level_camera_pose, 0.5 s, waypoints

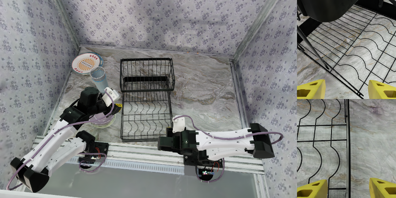R 144 837 299, -3 71 70, 100 0 4, 40. L -148 765 413, 61 58 55, 61 10 -79, 40. Camera 947, 1 87 49, 100 -1 0
R536709325497571570600500504040 L463691353561558555561510421040

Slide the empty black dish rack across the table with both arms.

R536709325498571570600500504039 L478708316571570507507502400039
